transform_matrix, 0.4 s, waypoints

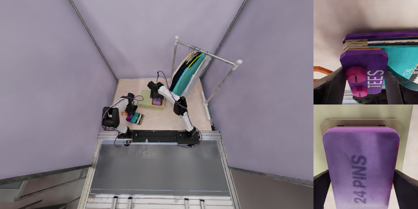R 363 7 118, 36 -6 -93, -16 -99 1, 91. L 216 293 43, 1 5 -100, -32 -95 -5, 54. Camera -164 -15 962, 47 3 -88, 1 -100 -3
right matrix: 0.919 -0.157 0.362 0.363 -0.144 -0.988 -0.063 0.007 0.368 0.005 -0.930 0.118; gripper: 0.091
left matrix: 0.948 -0.320 0.008 0.216 -0.320 -0.946 0.050 0.293 -0.008 -0.050 -0.999 0.043; gripper: 0.054

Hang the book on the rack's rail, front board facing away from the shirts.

right matrix: 0.926 -0.157 0.343 0.354 -0.137 -0.987 -0.081 0.003 0.352 0.028 -0.936 0.134; gripper: 0.092
left matrix: 0.953 -0.303 -0.017 0.211 -0.302 -0.952 0.052 0.293 -0.032 -0.044 -0.999 0.059; gripper: 0.038
